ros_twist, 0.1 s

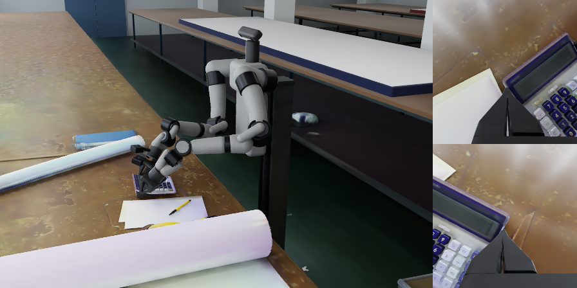R 551 63 27, 59 18 -79, 36 -93 6, 0. L 579 234 34, 50 -41 -76, -67 -74 -4, 0. Base. Camera 848 1864 823, -31 -89 -34, -94 33 0

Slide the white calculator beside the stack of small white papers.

right_twist: {linear: {x: -0.008, y: -0.001, z: -0.002}, angular: {x: 0.00, y: 0.00, z: 0.00}}
right_gripper: {position: 0.000}
left_twist: {linear: {x: -0.042, y: -0.019, z: -0.003}, angular: {x: -0.05, y: 0.03, z: 0.07}}
left_gripper: {position: 0.000}
cmd_vel: {linear: {x: 0.000, y: 0.000}, angular: {z: 0.00}}
